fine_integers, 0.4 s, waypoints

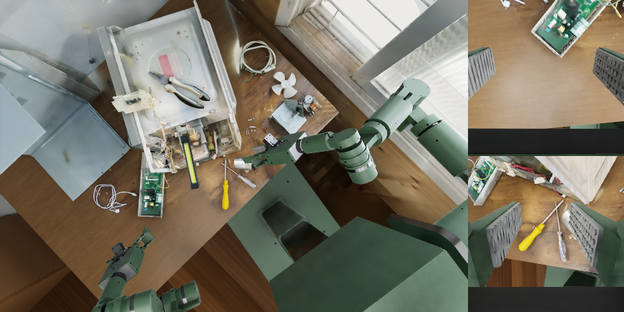R 391 -23 255, 27 47 -84, 14 -88 -45, 46. L 388 449 240, 27 2 -96, 4 -100 -1, 85. Camera 385 54 1083, 4 -3 -100, -58 -82 0
39147,-2304,25513,-26199,-987,-4064,4643,38752,44917,24006,-30926,-618,-4336,8520

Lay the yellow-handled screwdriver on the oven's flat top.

34842,6800,12567,-27880,3169,-1982,4607,38752,44918,24006,-30926,-618,-4336,8520
